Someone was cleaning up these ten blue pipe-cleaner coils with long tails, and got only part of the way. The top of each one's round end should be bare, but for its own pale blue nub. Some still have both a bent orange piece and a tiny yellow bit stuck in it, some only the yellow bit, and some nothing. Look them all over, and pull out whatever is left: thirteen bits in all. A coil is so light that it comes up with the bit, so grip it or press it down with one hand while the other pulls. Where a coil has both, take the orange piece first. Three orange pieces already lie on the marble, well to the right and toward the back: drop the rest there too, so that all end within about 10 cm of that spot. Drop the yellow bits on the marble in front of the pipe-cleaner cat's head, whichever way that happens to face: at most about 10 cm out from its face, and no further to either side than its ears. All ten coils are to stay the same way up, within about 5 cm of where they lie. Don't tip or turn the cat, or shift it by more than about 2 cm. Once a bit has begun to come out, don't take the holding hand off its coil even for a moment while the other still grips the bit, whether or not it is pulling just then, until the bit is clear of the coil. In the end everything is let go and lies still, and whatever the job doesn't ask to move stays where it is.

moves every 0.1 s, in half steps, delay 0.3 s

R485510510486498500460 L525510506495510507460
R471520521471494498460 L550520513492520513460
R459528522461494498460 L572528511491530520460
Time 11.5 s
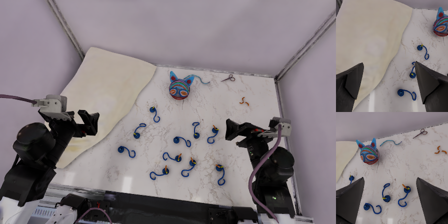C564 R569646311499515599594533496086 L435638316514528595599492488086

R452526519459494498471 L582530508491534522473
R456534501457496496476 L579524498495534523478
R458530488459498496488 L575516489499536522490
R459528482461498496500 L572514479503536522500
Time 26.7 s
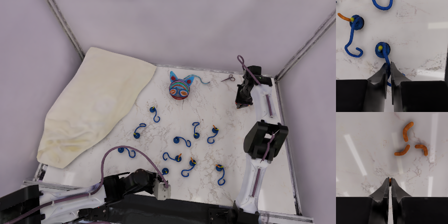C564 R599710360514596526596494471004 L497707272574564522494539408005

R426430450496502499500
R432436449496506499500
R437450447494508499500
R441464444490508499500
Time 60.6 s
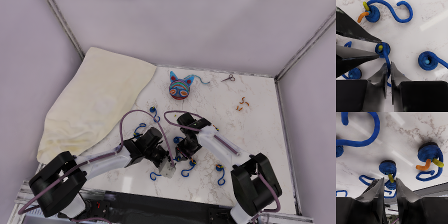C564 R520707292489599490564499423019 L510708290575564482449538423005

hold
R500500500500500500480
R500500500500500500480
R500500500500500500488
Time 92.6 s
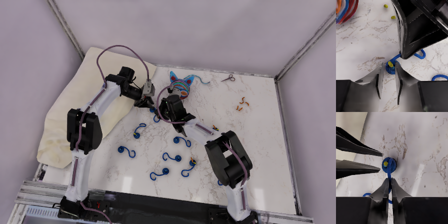C564 R491707352450557566582556513004 L487703356584553489487500401019

L505520495
L505520493
L505520493
L503520493
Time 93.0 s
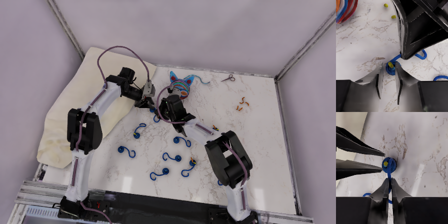C564 R491707352450557566582556513004 L488704356584553489487501401019

L503516495
L502510498
L500506500
L498504500
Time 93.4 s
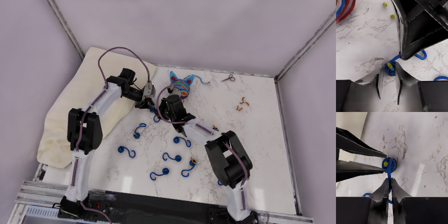C564 R491707352450557566582556513004 L488705356584553489486500401019

L498502500
hold
hold
hold
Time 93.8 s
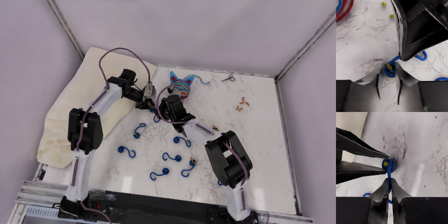C564 R491707352450557566582556513004 L488706356584553488486500401019

L500500500500500502481
L500500500500500500481
L500500500500500500489
hold
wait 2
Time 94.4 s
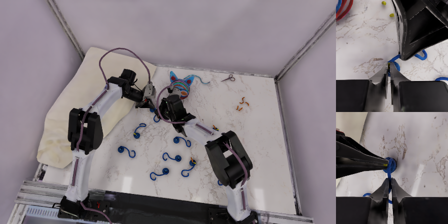C564 R491706352451557566582556513004 L488706356583554488486500401003

L500490500
L500482500
L500470500
L500458500
L500446502
L500438502
R500506500 L500448500
R500506500 L499460496
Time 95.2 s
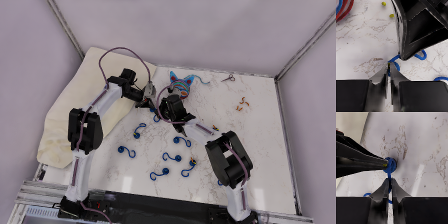C564 R491706352451556566582556513004 L488705356583554488486500401003

R500506500 L499470494
R500506500 L499472496
R500506500 L500472498
R500506500 L500472500
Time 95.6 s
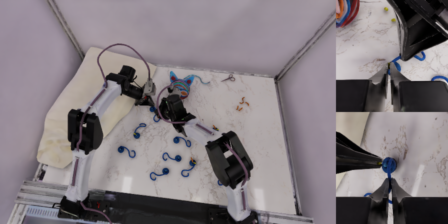C564 R491706352451556566582556513004 L488701356583554488486500401003

R500506500 L500472502
R500506500 L500474502
R500506500 L500478502
R500506500 L500484500
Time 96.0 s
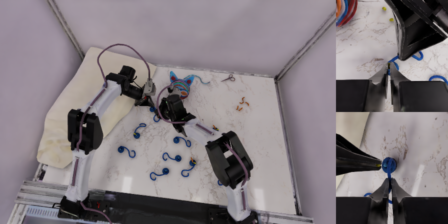C564 R491706352451556566582556513004 L488701356583554488486499401003

R500506500 L500484500
R500506500 L500484502
R500504500 L500486502
R500504500 L500490500
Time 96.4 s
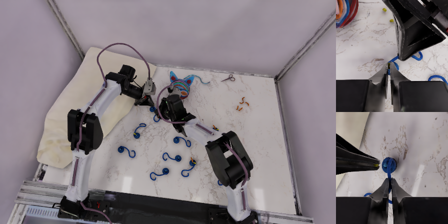C564 R491706352451556566582556513004 L488700356583554488486499401003

R500504500
R500504500
R500504500 L500506498
R500504500 L500506498
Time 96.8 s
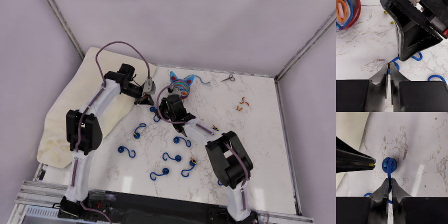C564 R491706352451556566582556513004 L488697356583554489486501401003

R500504500 L500506498
L500506498
R500504500 L500506498
L500506498
R500504500 L500506498
L500506498
L500506498
L500504498
L500504498
hold
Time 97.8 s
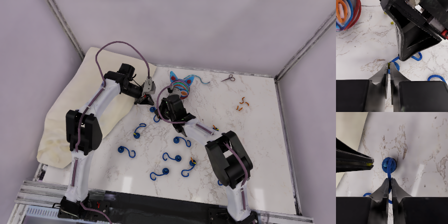C564 R491706352451557566582556513004 L488697356583554489486501401003

R500498500500500500527 L501496504498498500497
R500498500500500500527 L503486508498494498497
R500498500500500500523 L506476513495488497497
L507466521495484497498
R506488501 L513460530497478494498
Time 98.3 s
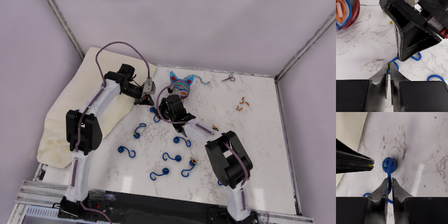C564 R491706352451557566582556513017 L488698356583554488486500401003

R510478502 L515454536497474494497
R519462503 L521452543499468492497
R525444506 L525454547499464492498
R531416502506500499500 L537464543497460492498
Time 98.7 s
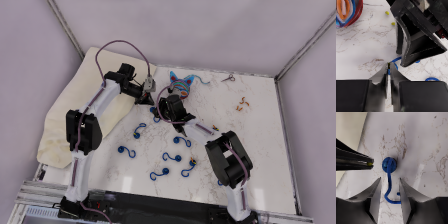C564 R491707352451557566582556513029 L489697356584553491493494400003

R532388497510500501500 L547472544495456495498
R518382471514496498500 L563484529493452495498
R508394444513494494500 L572490522493450495498
R500438419510494488490 L574496511493448495498
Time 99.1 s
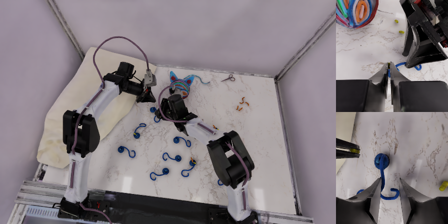C564 R495707351453561563584554510029 L491694359586550500508487401003

R495478402506494485490 L577496513497446492497
R490500404506496483492 L573500515501446490497
R492502416508498483500 L573504517504448487497
R493486442512500484500 L567504528508452487497
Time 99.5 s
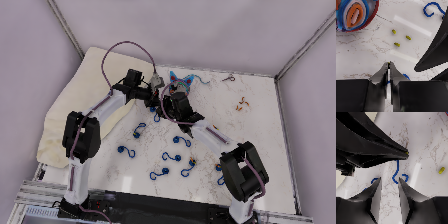C564 R496693345452558566584552515024 L501699355585552509525475406003

R494472458516500487500 L562500535512458486497
R492466471519500489500 L543494544516466487497
R492470473518500487500 L525498547517474491497
R485472478518500487500 L498478539508482497519
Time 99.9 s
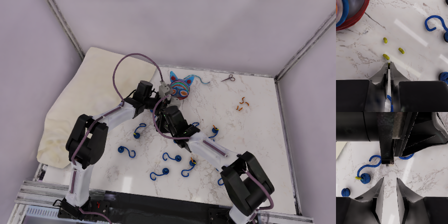C564 R493697331454563563587545519020 L511707349583553520541468415003

R479472481518500485500 L480456529498486500519
R471472484520500485500 L460440514486490504517
R468470489520500485500 L444418506481492505500
R465468495520500485500 L438400507481494505500
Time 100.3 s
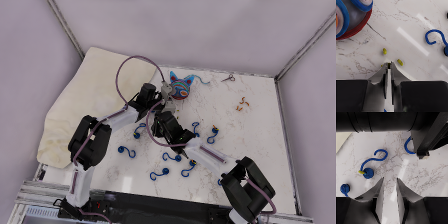C564 R489696326457562565589538523020 L514706351582550527546468417012

R464468503520500485500 L431406500478496503500
R464478503518502485500 L429428486475498506500
R466490501517502481500 L419462474467500507500
R465496497515500482500 L410480469465502509500
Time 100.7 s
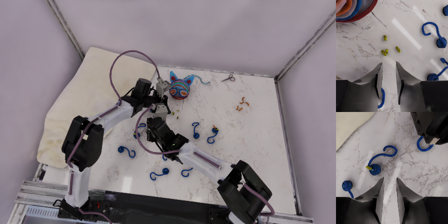C564 R483694323458560568591531528020 L507700349580556522550460423022

R467494497515500482500 L413482474469502509500
R467488499516502484500 L411486475471502508500
R467488499516502484500 L413490473473504506500
R467488499516502484500 L417496472473504506500
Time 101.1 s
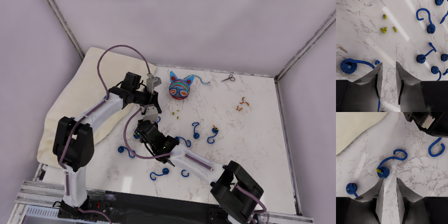C564 R477693322461558571592522533020 L495695346577562512552447433022

R467492499516502484500 L417504470473504506500
R469494498518502483500 L416510468471504506500
R472494500516502484500 L420520467469504507500
R478500501516502484500 L432534466471504506500
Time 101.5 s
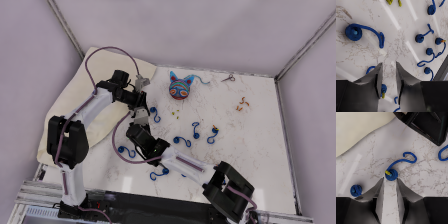C564 R470692320463557573592515536020 L481694341575566502555439443022

R483502507514502488500 L447546467472504504500
R491506509512504488500 L461550469476506504500
R494502511511504492500 L474546476480506503500
R494500513510504497500 L487544480486504502500
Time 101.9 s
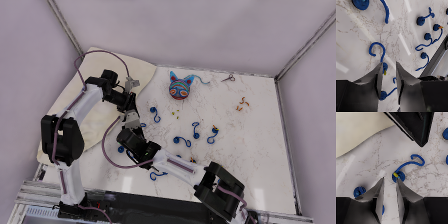C564 R465694319465555576592506538020 L470693337574567494556433451022

R496498515510504501500 L498542484490502501500
R496498517509504503500 L504538487
R498502516509504503500 L507534493
R502506516507504503500 L508530499
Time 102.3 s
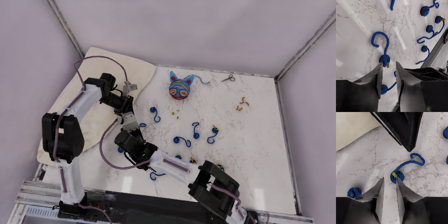C564 R465697319468556576592500539020 L467697334573567487556430456022

R504510516506504501500 L510528502
R506514513506504501500 L514524502
R507514509 L513518504
R511512508 L513514504
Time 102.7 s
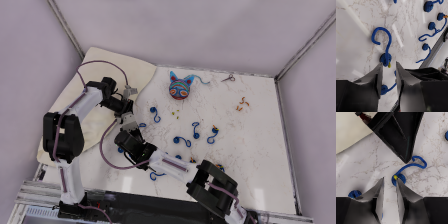C564 R463698320467554577592501539020 L466701331573567485557429458022

R511508508 L511508506
R511504508 L509508507
R511506508 L509508505
R511506506 L509508505
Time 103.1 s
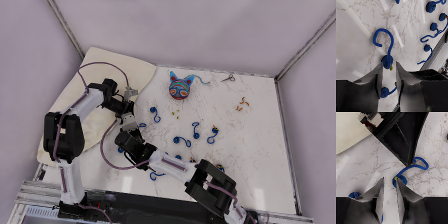C564 R463699321466553577592501539020 L467702331573567485557429458022

R511506506 L507506503
R509502507 L504506501
R507500507 L500506502
R505500503 L498506500
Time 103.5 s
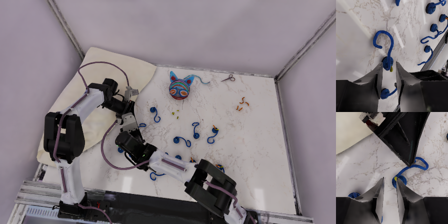C564 R463699321466553578592501539020 L468702331573567486557429457022

L498506500
L498506500
L498506500
L498506500
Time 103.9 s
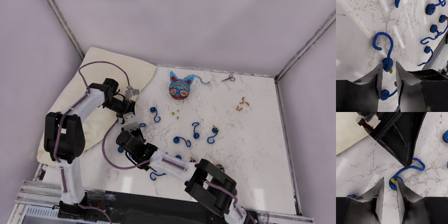C564 R464699322468552579593500537020 L468703331573567486556430457022

L498504500
hold
hold
hold
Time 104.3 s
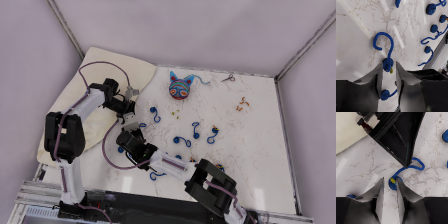C564 R465700322468552579593500537020 L468703331573567486557430457022

hold
L506504497
L511510494
L513512492
L514514488
L516512487
L517512489
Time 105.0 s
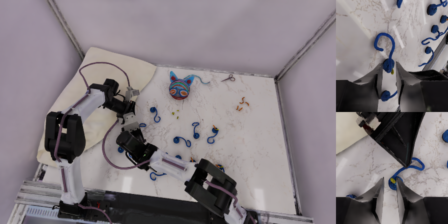C564 R465700322468552579593500537020 L468704331573567486557429458022

L513508490
L511504494
L509500495
L508498497
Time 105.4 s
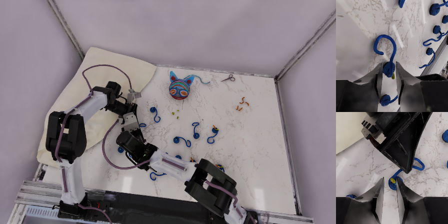C564 R465700322468552579593500537020 L470707330573567485557429458022

L507496495
L505494495
L505494495
L505494493
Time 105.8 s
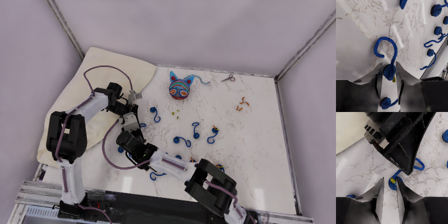C564 R465700322468552579593500537020 L471708329573567485557429458022

L503492495
L504490497
L500488502
L501488504
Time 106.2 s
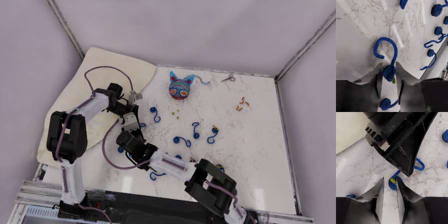C564 R465700322468552579593500537020 L471709329573567485557429459022

L499488504
L501488504
L500492502
hold
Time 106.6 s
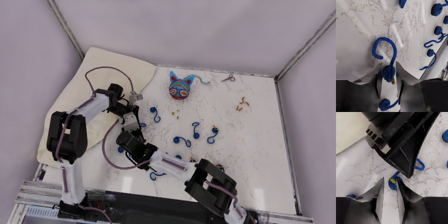C564 R465700322468552579593500537020 L471709328573567485557429458022

hold
hold
hold
L498502500500500500478
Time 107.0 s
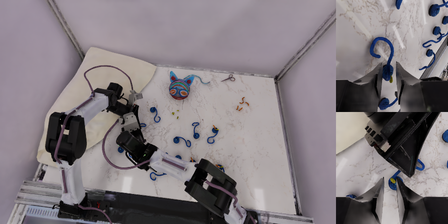C564 R465700322468552579593500537020 L471707329573567486557429457022

L498502500500500500478
L498502500500500500487
hold
hold
hold
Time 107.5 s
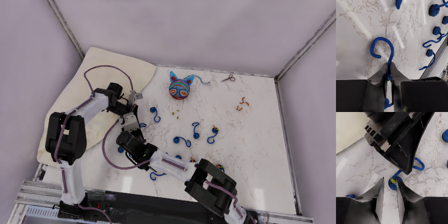C564 R465700322468552579593500537020 L471707329573567486557429457005

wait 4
R503506504
R505512505
R505518507
R503520508
R500518512
R500518512
R498514512
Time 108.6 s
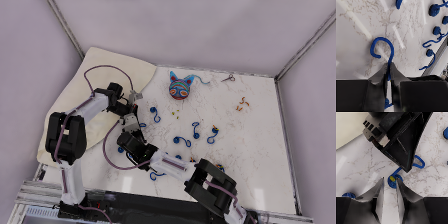C564 R465701321468553578593500538020 L471707329573567486557429457004

R498510512
R498504512
R498500512
R500498512
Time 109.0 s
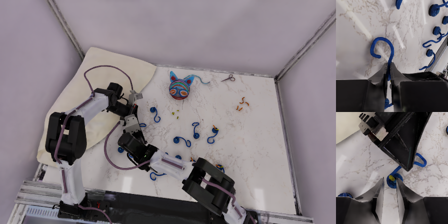C564 R466704321468554578593499538020 L471707329573567486557429457004

R500498512
R500500512
R499500510
R499502506
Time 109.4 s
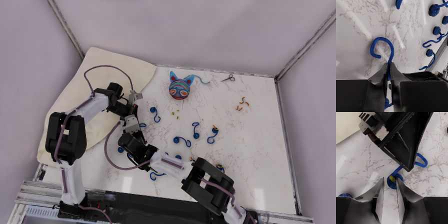C564 R465705321468554578593500538020 L471707329573567486557429457004

hold
hold
hold
hold
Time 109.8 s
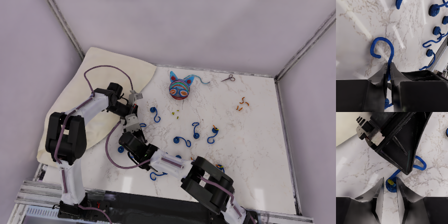C564 R465705323468552579593500538020 L471707329573567486557429457004

hold
R500498498
R502498498
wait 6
R500496500500500500479
R500496500500500500480
R500496500500500500488
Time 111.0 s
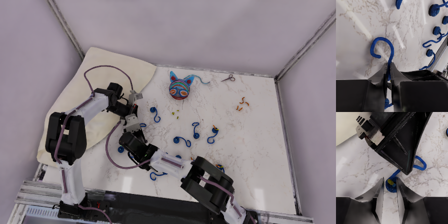C564 R465705323468552579593500538020 L471707329573567486557429457004

R498496500
R498496500
R498496500
R498486498
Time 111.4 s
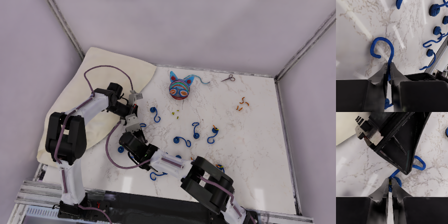C564 R466705323468552579593500537005 L471707329573567486556430457004

R500478498
R500466498
R500456498
R502444498
R500432500
R500438502 L499502504
R496446503 L499504504
R495458505 L498504502
R495466505 L498504502
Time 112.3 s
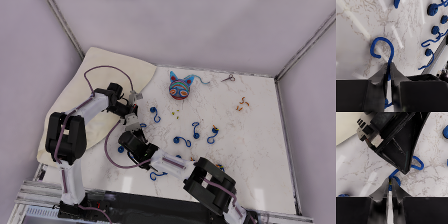C564 R466702322469554578593499538004 L472707328573566485556429458004

R491464507503502506496
R491462507503502508496
R491462507503500508496
R495472505503500508496
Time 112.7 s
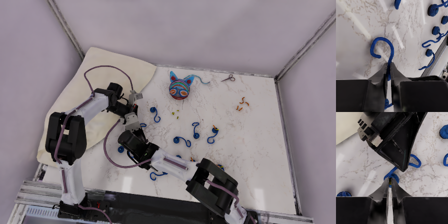C564 R467701322470555578592498538004 L472707329573566485556429457004

R496484503
R498496502
R498504502
R498504502
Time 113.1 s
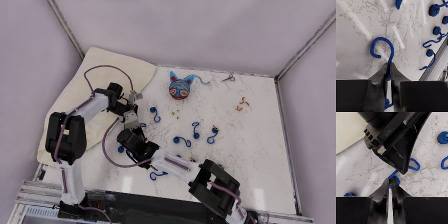C564 R466696322468553578592499538004 L472707329573567486556429457004

R500504502
R500504502
R500504502
R500504502
R500504502
R500504502
R500504500
R500504500
R500506500
R500506500
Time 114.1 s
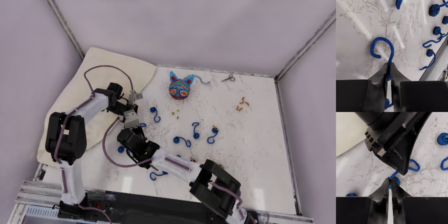C564 R466696322467553579593501538004 L472707329573567486556429457004

R500506498
R510498497 L500500500500500500527
R517492493497498496496 L500500500500500500527
R527486494495498497496 L500498500500500500523
R540480494493496495496
R555480500491496493496 L494490503
